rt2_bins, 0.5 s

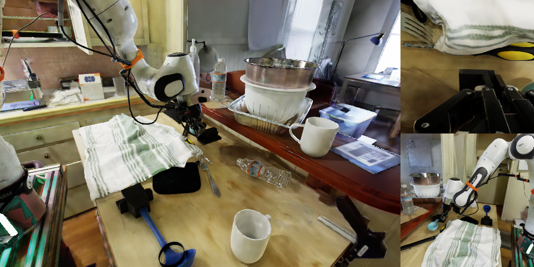R 622 100 72, 29 4 -96, -14 99 -1, 10. Camera 276 -593 489, 40 79 -46, 90 -43 4

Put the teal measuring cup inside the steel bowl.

0 110 125 145 128 128 128 255
